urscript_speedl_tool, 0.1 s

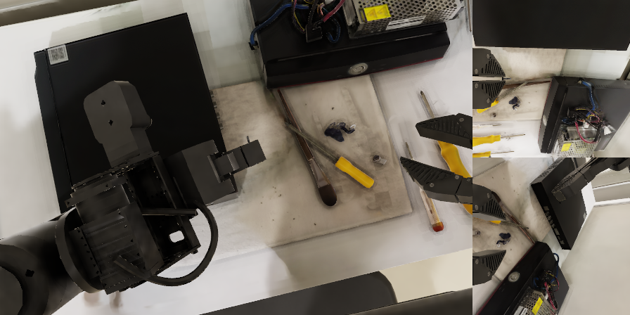R 216 675 169, -75 52 40, 46 -1 89, 41. L 16 679 162, 46 80 38, 80 -56 22, 4. Camera 783, 0 97 23, 100 0 0

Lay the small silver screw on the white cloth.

speedl(in_tool([-0.039, 0.071, -0.079, -0.33, 0.09, 0.29]), a=5) # right
rq_move(156) # right
speedl(in_tool([0.024, 0.120, 0.109, 0.22, -0.13, 0.07]), a=5) # left
rq_move(255) # left
